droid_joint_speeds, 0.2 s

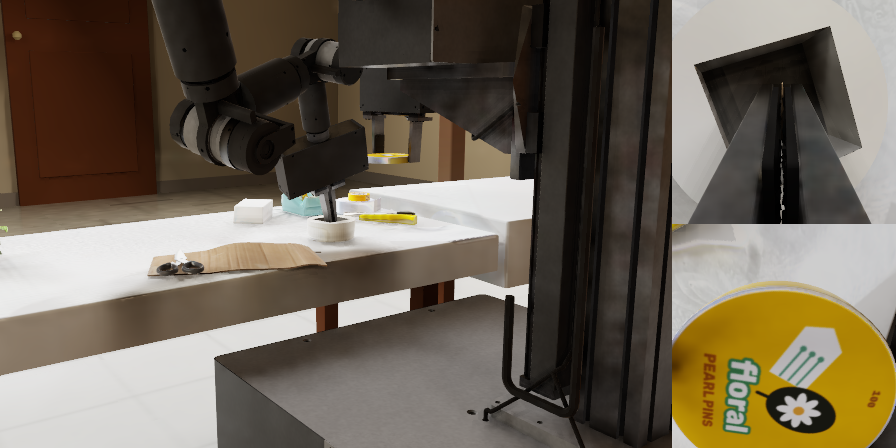R joints 154 -97 35 87 57 -122 -20, 355 -171 150, 1 0 -100, -100 -10 -1, 85. L joints -111 -112 160 -82 -3 87 -67, 378 -38 44, 27 -32 -91, -15 -95 29, 0. Camera -644 644 265, 81 -55 -19, -56 -83 0

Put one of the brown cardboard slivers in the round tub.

[0.00, 0.00, 0.00, 0.00, 0.00, 0.00, 0.00, 0.14, 0.01, 0.00, 0.00, 0.03, 0.00, -0.03, 0.00, 1.00]
